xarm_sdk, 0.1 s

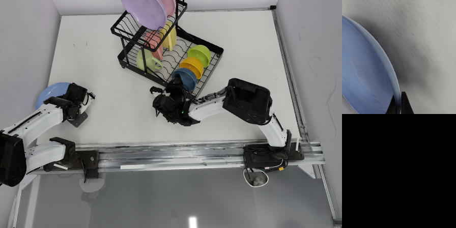R 301 -32 117, 98 -14 -15, -18 -23 -96, 30. L 190 407 48, 33 30 -89, -59 -67 -45, 6. Camera -240 3 1009, 40 0 -92, -4 -100 -2
right.set_servo_cartesian([300.6, -32.5, 116.5, -98.7, -14.4, -96.0])
right.set_gripper_position(268)
left.set_servo_cartesian([190.3, 407.1, 48.5, -153.3, -2.5, -42.7])
left.set_gripper_position(53)

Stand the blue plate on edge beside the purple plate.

right.set_servo_cartesian([284.7, -52.4, 168.2, -96.9, -12.0, -98.4])
right.set_gripper_position(269)
left.set_servo_cartesian([194.1, 402.3, 79.7, -153.0, -3.2, -42.7])
left.set_gripper_position(0)
